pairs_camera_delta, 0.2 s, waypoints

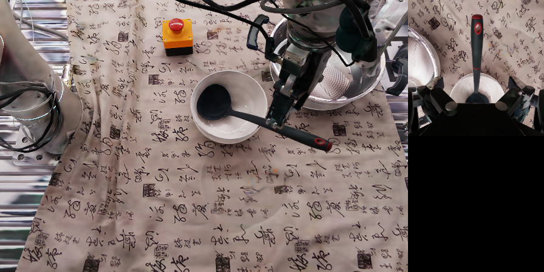R 163 -53 568, 11 43 89, -61 74 -28, 94. Camera 723, -1 -37 -93

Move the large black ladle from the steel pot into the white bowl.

done
